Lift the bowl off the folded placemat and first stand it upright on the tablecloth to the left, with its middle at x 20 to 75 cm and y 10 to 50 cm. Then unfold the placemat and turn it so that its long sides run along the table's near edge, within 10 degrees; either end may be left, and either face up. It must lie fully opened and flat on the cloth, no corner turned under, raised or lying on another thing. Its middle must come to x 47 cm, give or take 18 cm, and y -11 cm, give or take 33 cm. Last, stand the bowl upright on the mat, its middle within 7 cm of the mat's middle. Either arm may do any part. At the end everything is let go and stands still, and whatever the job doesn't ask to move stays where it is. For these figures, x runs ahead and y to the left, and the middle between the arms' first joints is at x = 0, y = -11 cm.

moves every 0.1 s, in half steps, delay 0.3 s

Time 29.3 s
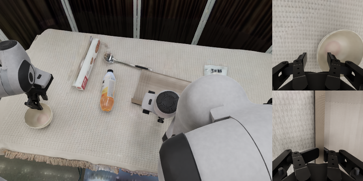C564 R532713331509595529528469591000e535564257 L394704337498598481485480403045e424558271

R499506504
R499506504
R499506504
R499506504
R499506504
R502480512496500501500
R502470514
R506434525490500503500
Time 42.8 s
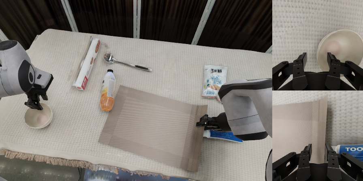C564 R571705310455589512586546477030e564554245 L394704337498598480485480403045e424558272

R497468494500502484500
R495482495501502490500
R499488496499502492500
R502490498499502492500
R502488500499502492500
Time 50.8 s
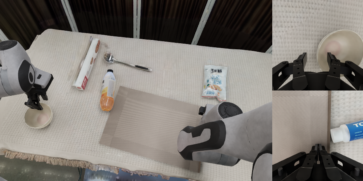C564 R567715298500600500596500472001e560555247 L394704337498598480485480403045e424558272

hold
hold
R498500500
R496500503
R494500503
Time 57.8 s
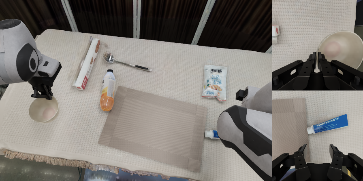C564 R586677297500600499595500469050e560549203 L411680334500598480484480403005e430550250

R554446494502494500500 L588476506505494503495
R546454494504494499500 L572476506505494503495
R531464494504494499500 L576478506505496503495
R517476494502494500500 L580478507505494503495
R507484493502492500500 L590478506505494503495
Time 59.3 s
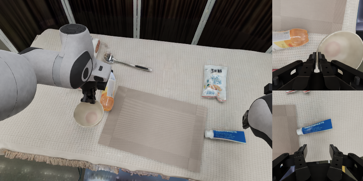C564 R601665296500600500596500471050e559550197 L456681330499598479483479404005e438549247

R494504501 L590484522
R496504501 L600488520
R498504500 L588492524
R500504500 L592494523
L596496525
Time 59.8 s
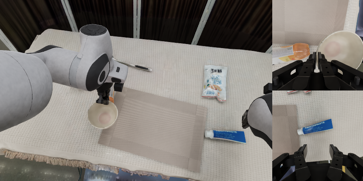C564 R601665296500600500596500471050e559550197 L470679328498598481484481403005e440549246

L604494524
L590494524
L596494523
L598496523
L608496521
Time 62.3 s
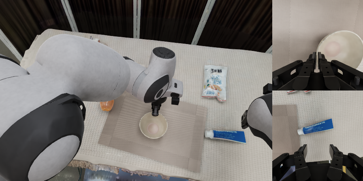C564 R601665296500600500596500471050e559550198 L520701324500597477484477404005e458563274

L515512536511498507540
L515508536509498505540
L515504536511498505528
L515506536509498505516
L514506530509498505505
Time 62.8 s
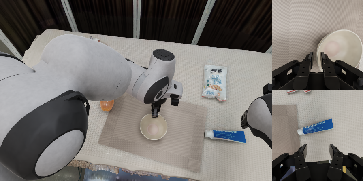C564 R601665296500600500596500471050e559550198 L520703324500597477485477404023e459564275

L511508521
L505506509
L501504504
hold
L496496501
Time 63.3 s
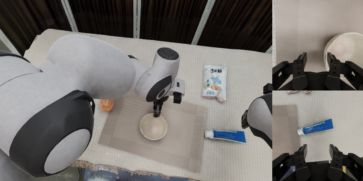C564 R601665296500600500596500471050e559550198 L522703328498598481486481403045e460565276

L498494498
L498494498
L498494498
L498494498
L498494498
L498494498
L498494498
L498494498
L497496496
L497496496
L495498497
L495500495
L495500495
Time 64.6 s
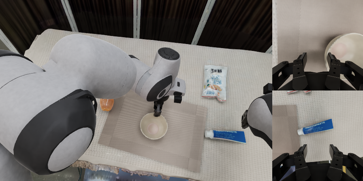C564 R601665296500600500596500471050e559550198 L523704329498598481486481403045e461566277

L495500495
L497500496
hold
hold
L501472506
L501444510
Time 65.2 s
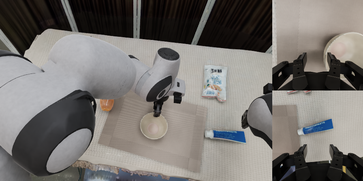C564 R601665296500600500596500471050e559550198 L522704329498598481486481403045e460565276

L502404518
L503374522
L507368523
L511376519
L513418508493500495500
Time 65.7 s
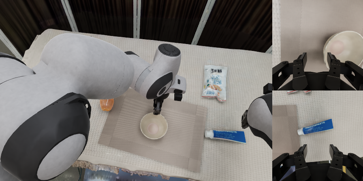C564 R601665296500600500596500471050e559550198 L522697330497598482486482403045e459563273

L514460502491500495500
L516492496491502495500
L516506496491502495500
L516508496491502493500
L516508496491502493500
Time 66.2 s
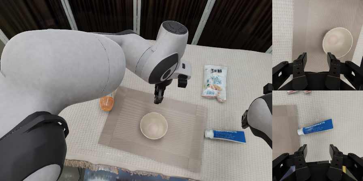C564 R601665296500600500596500471050e559550198 L521678334496599485487485402045e455557265

L514508498491502495500
L510508503494502497500
L509504505
L509502507
L505498505
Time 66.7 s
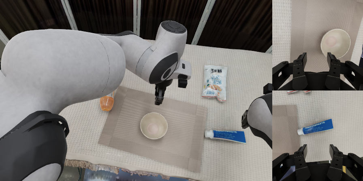C564 R601665296500600500596500471050e559550198 L522679332497598482486482403045e455558266

L502498502
hold
L498498498
L497498496
L498498498
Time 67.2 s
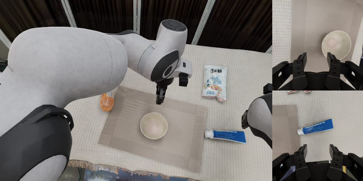C564 R601665296500600500596500471050e559550198 L523680334498598481486481403045e455559267

L498498498
hold
hold
hold
hold
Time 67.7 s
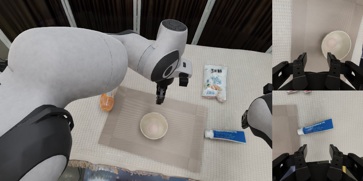C564 R601665296500600500596500471050e559550198 L523680333498598481486480403045e455559267

hold
hold
hold
hold
hold
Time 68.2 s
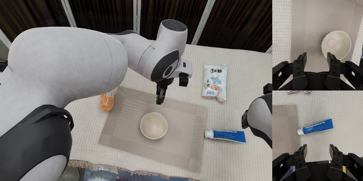C564 R601665296500600500596500471050e559550198 L523680333498598481486480403045e455559267

hold
hold
hold
hold
hold
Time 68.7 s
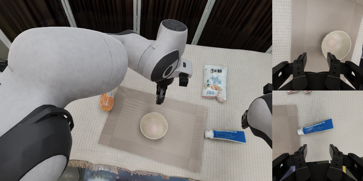C564 R601665296500600500596500471050e559550198 L523680333498598481486480403045e455559267

done
